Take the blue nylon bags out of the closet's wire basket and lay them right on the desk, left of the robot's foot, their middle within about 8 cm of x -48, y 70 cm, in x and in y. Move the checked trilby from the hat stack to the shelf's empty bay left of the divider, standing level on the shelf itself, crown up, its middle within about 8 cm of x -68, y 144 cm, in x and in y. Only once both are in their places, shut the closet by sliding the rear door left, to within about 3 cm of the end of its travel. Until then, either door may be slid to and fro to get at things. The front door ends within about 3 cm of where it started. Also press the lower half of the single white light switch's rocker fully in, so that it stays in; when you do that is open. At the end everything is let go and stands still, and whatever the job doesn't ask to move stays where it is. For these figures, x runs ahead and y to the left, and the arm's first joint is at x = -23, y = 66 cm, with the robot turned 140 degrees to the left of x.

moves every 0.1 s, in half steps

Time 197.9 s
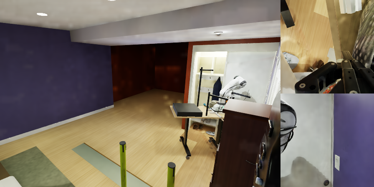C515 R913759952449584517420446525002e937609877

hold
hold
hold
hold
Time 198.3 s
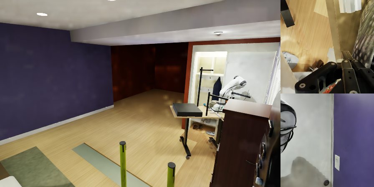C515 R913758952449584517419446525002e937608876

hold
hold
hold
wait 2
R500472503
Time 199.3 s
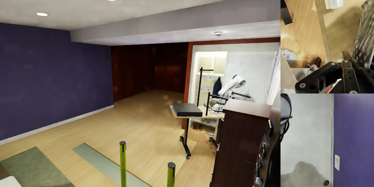C515 R912746954449584518420446526001e927603869

R491386538476534518500
R487380554473542524500
R489374569474544525500
R492362579477548526500
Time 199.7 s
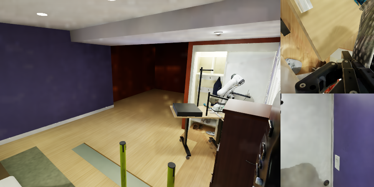C515 R910731960446583515431446548001e918599864

R494350583480550526500
R495340588485550519500
R495334588491550514500
R496372565495538510500
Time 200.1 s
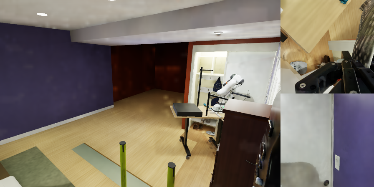C515 R910713971447582520446449567001e912598860

R495370561501536501500e460514442
R496362562504540496500
R497344572506544489500
R497332578509546484500
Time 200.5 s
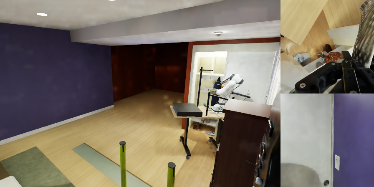C515 R909697979457586528456453576001e905598854

R498368561509536489500
R499366559511536488500e451506472
R503362564511538485500
R504342574510544481500
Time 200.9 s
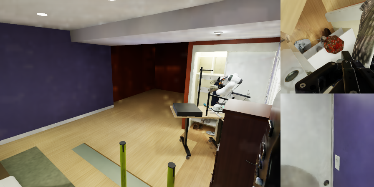C515 R909684986470589535463455581001e898598850

R502372560509534486500
R503366561509534486500
R513362566512538487500
R519344579514544482500
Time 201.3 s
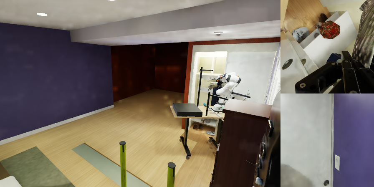C515 R907668994485589542473455585001e890597851

R519374563512534487500
R523374571513534488500e455478537
R531368580518538490500e456474547
R541354595525544492500
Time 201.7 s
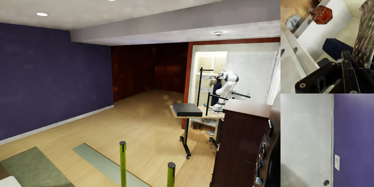C515 R910651999501587550486451586001e883594855

R532380576522532494500
R535378581524532497500
R543376588533534501500
R551362599540538502500
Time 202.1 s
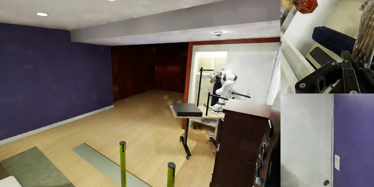C515 R913640999510582557496443582001e879591861

R555358604544540504500
R556360605546538507500
R556360605548538509500
R558362604548536509500
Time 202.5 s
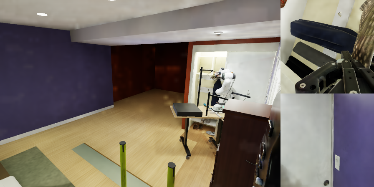C515 R922624999521567571513426566001e877588871

R558360604548536509500
R542386578535526506500e486488566
R541382579538526507500e487490570
R541386579535526506500
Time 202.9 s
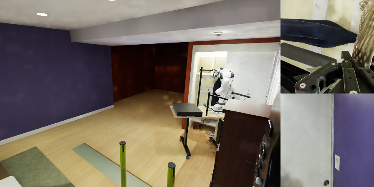C515 R929614999530556577523417551001e875586881

R542384583535526509500
R543388588532524509500
R533404567527518506500
R534420571517514507500
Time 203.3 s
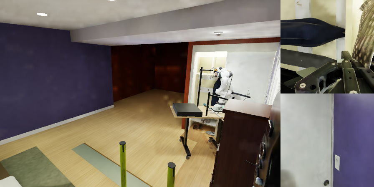C515 R934608999537549579530413539000e876585892

R536434577509512510500
R543438588505512512500
R535440573504510510500
R539446577499510511500
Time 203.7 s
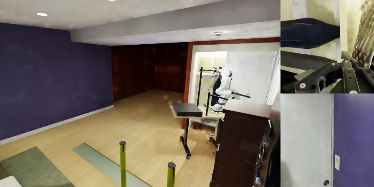C515 R940609999538552577536415539000e881586901

R539452577497510511500
R538454579494510511500
R535458573495508510500
R534464566495508510500
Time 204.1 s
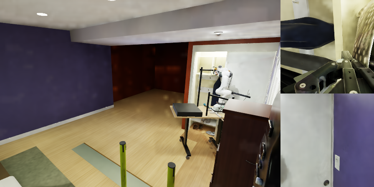C515 R944608999538557573541419543000e888587911

R531470556494508508500
R527478548493508507500
R520482544495508507500
R512484535495506507500
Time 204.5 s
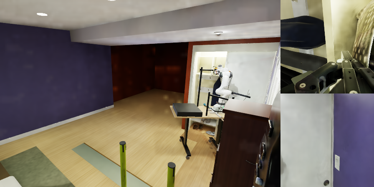C515 R948608999538561570543421545000e893590917

R507486529495506507500
R505488527494506505500
R504492526496506504500
R504494526494506505500
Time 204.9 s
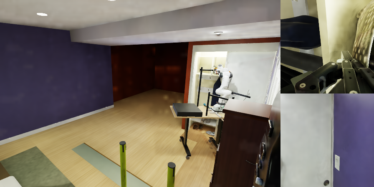C515 R950608999538562568544423546000e896591921

R502494520496506504500
R498494515496504504500
R495494510497504503500
R494494508497504503500
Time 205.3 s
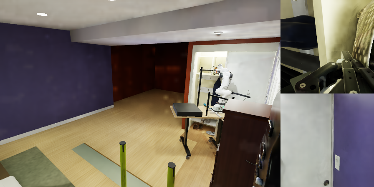C515 R951608999538563568545423546000e897592923

R493494507
R493494504497504503500
R493494504498504504500
R493494504498504504500
R493494504498504504500
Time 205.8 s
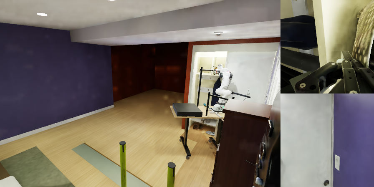C515 R951608999539563567545423546000e897593923

R491486505498504504514
R493478507498504504512
R491472508498504504520
R491462508500504503510
